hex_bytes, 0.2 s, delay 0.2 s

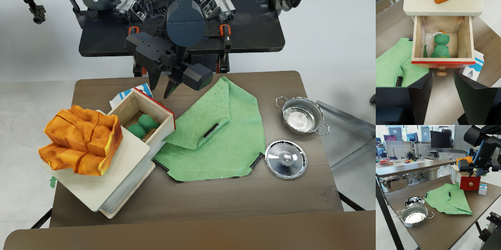R -59 453 317, -30 87 -40, -80 0 60, 33. Camera 563, 0 89 45, 100 0 0

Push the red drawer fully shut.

7F47F9848800800800975
